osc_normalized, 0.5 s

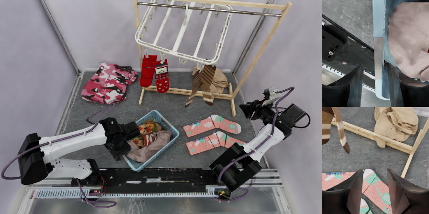R 268 -415 254, 92 34 -19, 34 -94 -2, 35. L 84 165 95, 13 16 -98, 65 -76 -3, 33. Camera -193 1 891, 57 -2 -82, -1 -100 2

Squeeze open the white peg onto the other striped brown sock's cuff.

[0.000, 0.000, 0.000, 0.000, 0.000, 0.000, 0.16, -0.003, 0.002, -0.043, 0.000, 0.004, 0.001, 0.57]
